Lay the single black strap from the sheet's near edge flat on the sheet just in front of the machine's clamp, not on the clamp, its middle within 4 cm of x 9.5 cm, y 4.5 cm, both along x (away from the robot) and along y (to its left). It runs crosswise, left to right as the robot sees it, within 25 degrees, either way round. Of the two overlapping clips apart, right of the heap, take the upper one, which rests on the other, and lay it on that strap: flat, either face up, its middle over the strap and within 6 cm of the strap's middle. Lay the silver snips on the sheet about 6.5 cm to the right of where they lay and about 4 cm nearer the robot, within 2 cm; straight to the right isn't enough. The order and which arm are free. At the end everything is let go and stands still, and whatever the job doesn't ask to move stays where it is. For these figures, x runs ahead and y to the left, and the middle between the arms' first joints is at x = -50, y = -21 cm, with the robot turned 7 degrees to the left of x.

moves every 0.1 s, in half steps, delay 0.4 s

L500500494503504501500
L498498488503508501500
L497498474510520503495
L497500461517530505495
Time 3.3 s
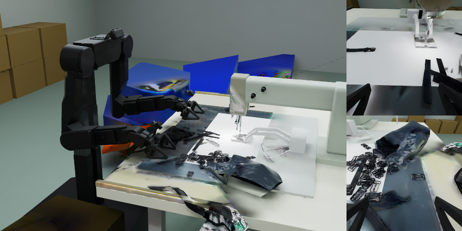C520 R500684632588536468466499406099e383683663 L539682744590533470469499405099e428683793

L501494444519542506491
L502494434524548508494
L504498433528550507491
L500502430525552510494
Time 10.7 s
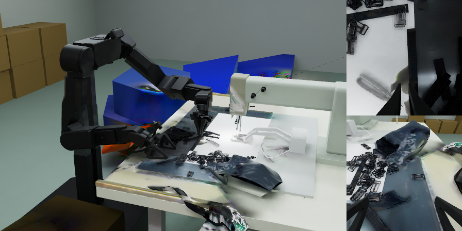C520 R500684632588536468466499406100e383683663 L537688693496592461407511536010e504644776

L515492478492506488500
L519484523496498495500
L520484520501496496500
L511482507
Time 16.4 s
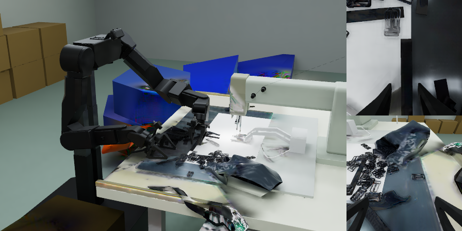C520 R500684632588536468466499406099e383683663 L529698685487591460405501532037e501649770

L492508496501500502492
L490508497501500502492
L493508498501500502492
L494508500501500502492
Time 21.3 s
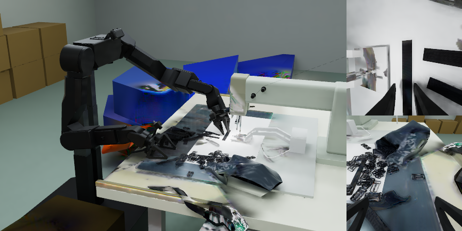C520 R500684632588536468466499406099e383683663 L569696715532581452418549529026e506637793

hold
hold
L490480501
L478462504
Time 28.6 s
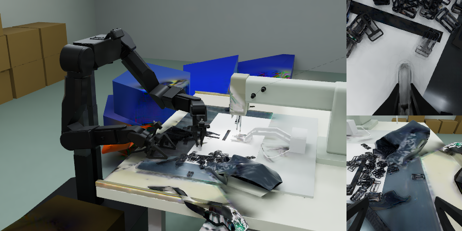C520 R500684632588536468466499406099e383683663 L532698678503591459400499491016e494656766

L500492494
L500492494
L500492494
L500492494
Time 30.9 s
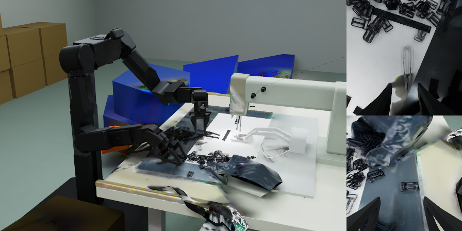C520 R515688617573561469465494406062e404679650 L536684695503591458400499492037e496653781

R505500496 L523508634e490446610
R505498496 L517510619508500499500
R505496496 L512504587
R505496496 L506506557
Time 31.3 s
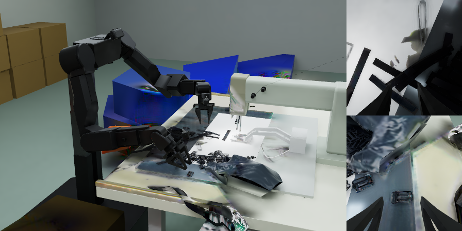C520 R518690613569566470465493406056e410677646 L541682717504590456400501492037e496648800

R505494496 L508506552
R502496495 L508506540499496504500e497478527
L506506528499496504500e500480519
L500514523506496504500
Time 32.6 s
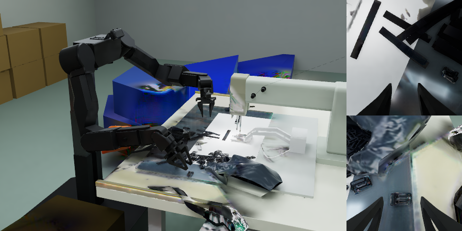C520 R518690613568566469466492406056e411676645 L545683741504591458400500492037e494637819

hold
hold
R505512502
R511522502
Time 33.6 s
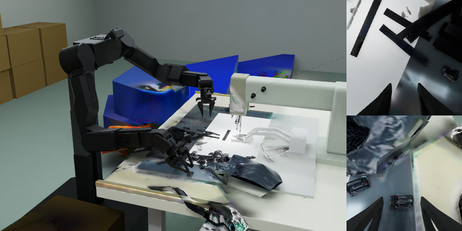C520 R520693612569566470466492406056e412676645 L545683742504591459400500491037e494637820

R499518509
R499520509
R500516511
R498512511
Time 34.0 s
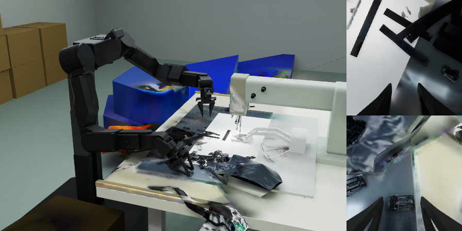C520 R520696612569566470466492406056e412676645 L545683742504591459400500491037e494637820

R498512511
R498512511
R498512511
R498512511
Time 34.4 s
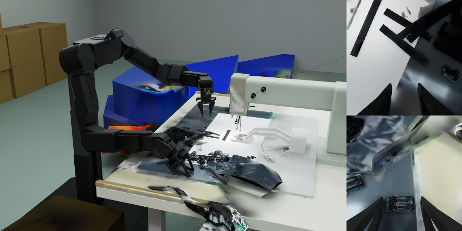C520 R520697611569566469466492406056e412676645 L545683742504591459400500491037e494637820

R501508510
R500506506
R500506506
R500506506
R500506506501498502475
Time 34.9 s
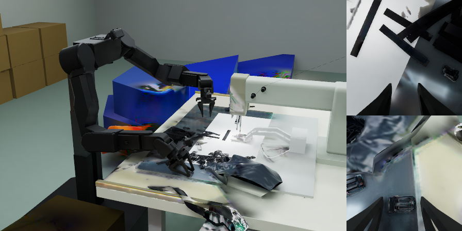C520 R520697612569565469465492407056e412676645 L545683742504591459400500491037e494637820

R499506504501498502475
R494506496501500502488
R492504490
R492504488
R492504488
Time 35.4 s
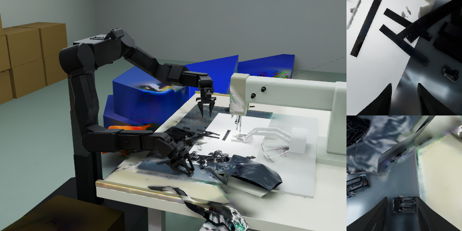C520 R521697614570565470467493406038e412677646 L545683742504591459400500491037e494637820

R495496487
R500488487
R497470491
R490454495
R484444502
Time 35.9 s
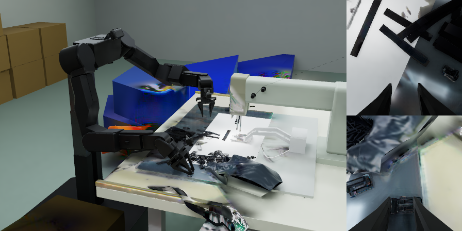C520 R521697614570566471467493406034e412677646 L545683742504591459400500491037e494637820

R479442506497500492500
R481464500498500494500
R487482492
R493486487
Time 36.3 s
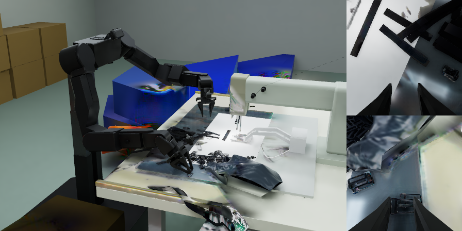C520 R520695615567569471467492406034e413676646 L545683742504591459400500491037e494637820

R493486487
R493486487
R493486487
R494492489
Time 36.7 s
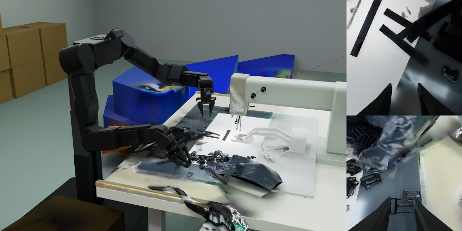C520 R518691617568568472468492406034e411677647 L545683742504591459400500491037e494637820

R496498495
R497500499
hold
hold
hold
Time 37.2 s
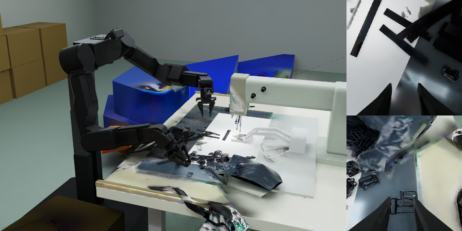C520 R518689616568567471467492406034e411677646 L545683742504591459400500491037e494637820

hold
R506496517500500500495
R513492536500500500507
R534490577499494498500
R553490619501486497500
R569490645501468497500
R573488644499456496500
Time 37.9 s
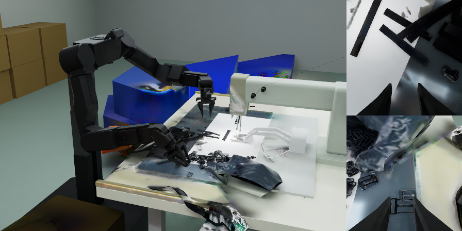C520 R517689615568567470466492406033e411677647 L545683742504591459400500491037e494637820

R576488634499452496500
R581488637501452496500
R578494640499452498500
R574498641499452498500
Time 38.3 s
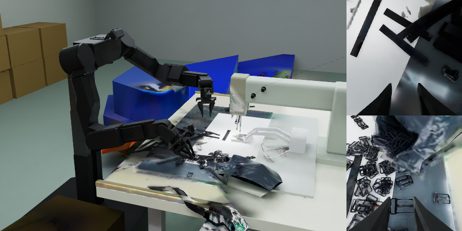C520 R524689635571567479479492403033e416678653 L545683742504591459400500491037e494637820

R575498639499454498500
R573498639500454500500
R574500641498452501500
R575502637497452499500e609436508
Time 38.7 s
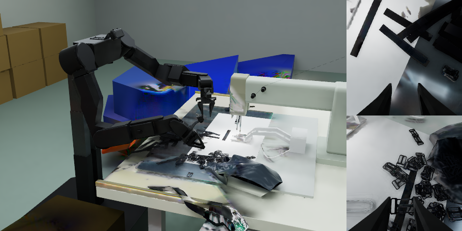C520 R539688664576564506516491402033e427675654 L545683742504591459400500491037e494637820

R575512620498466501500e606432517
R572524600493480505500
R560530585496490506500
R551528571498494505500
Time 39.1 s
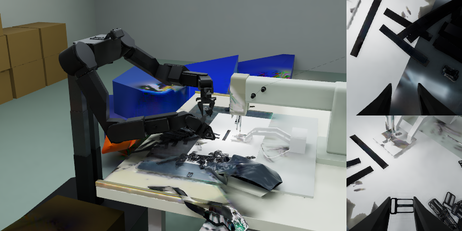C520 R551688687573563528543490410033e441668656 L545683742504591459400500491037e494637820

R534522541495496504500
R524514525493498505500
R514504516
R508496516e517480500
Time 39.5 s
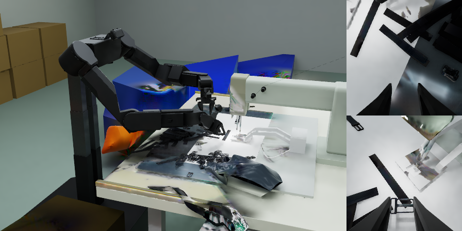C520 R564691705569562538554491416033e457658661 L545683742504591459400500491037e494637820

R507488514e514484497
R509486507494496496500
R510486499494498496500
R508488499495498498500
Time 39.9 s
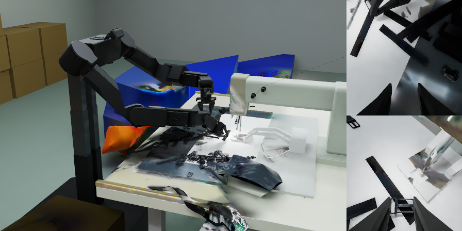C520 R567695709567564537554492416033e462653664 L545683742504591459400500491037e494637820

R507490502
R505494502
hold
R499502503
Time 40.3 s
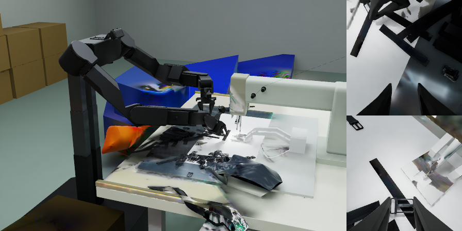C520 R567694710567564537555491417033e463652664 L545683742504591459400500491037e494637820

hold
hold
R501506504
R504514505
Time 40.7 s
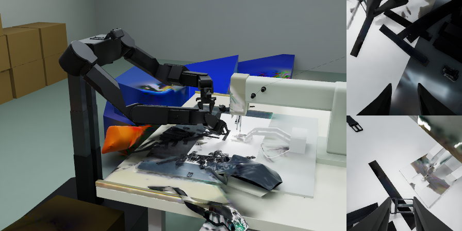C520 R568693709568564537555490417033e464651664 L545683742504591459400500491037e494637820

R501518504
R501514508
R501506510
R501500508
R501496508
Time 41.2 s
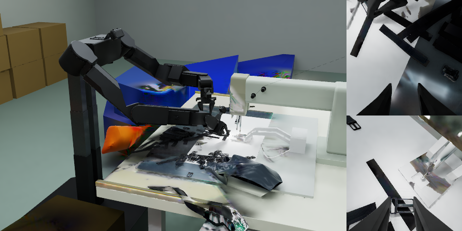C520 R568695709568564537555490417033e464651664 L545683742504591459400500491037e494637820

R501496508
R501496508
R501496508
R501496508
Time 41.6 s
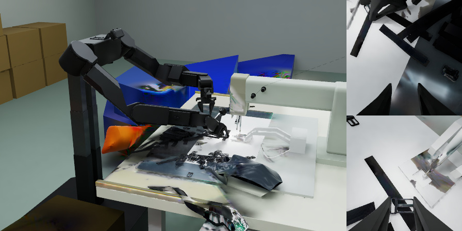C520 R568697709567564537555490417033e464651665 L545683742504591459400500491037e494637820

R502496506
hold
hold
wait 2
R500500500500500500514
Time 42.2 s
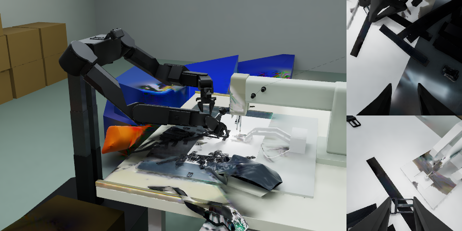C520 R568696710567564537555490417033e465650665 L545683742504591459400500491037e494637819

R500500500500500500513
R500500500500500500507
hold
hold
hold
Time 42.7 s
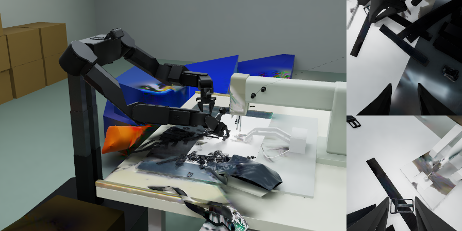C520 R568696710567564537555490417041e465650665 L545683742504591459400500491037e494637819

R493484498
R487470494
R466454482
R437470461
R418486444
R420480448e418552438
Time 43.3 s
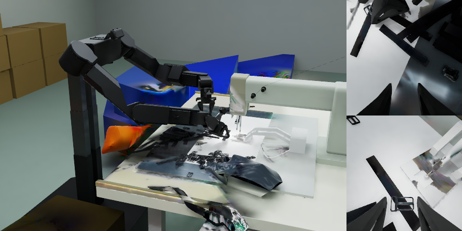C520 R568694710566565536556489418045e463651664 L545683742504591459400500491037e494637819

R435472460504502494500e436534446
R445480466
R457494486
R467504491
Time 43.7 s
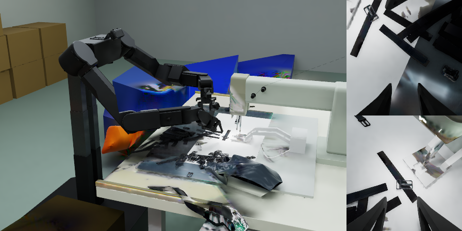C520 R557688705566565536555490417045e454660658 L545683742504591459400500491037e494637819

R481508488
R487512488
R488514490
R488516490
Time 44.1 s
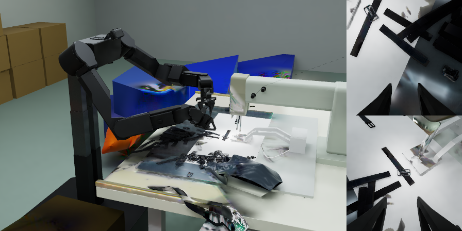C520 R549683700568563536555488418045e446664652 L545683742504591459400500491037e494637819

R488516490
R488516490
R490512491
R496504495
hold
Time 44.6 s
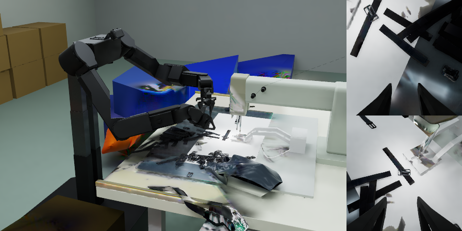C520 R548682700569563536555488418045e445664651 L545683742504591459400500491037e494637819

hold
hold
hold
hold
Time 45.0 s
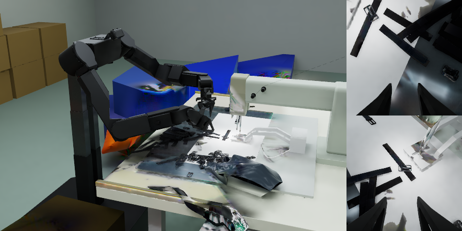C520 R547684699568564536555489417045e444665651 L545683742504591459400500491037e494637819

hold
hold
hold
hold
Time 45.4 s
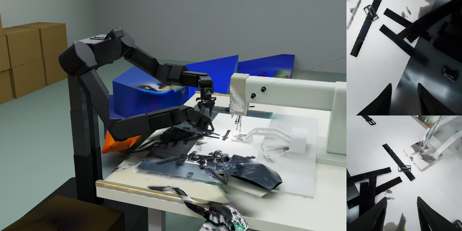C520 R547684699568564536555489417045e444665651 L545683742504591459400500491037e494637819

hold
hold
hold
hold
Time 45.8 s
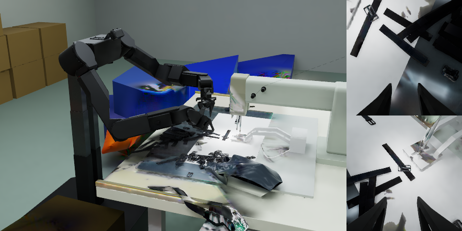C520 R547684699568564536555489417045e444665651 L545683742504591459400500491037e494637819

done
